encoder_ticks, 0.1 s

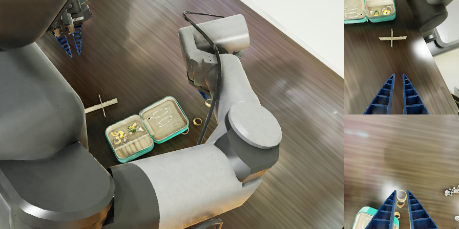R joints -68 -24 71 -69 123 -71 139, 416 -26 54, 14 4 -99, 26 -97 0, 19. L joints -14 74 -31 -105 -81 -69 4, 224 269 104, -18 -47 -86, -94 34 0, 15. Camera 32 -357 955, 28 35 -89, 78 -62 0
1277,1778,2859,1265,3443,1241,3624,19,1892,2893,1694,851,1123,1265,2095,15

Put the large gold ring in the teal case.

1276,1768,2870,1201,3441,1218,3600,14,1892,2893,1694,851,1123,1265,2095,16
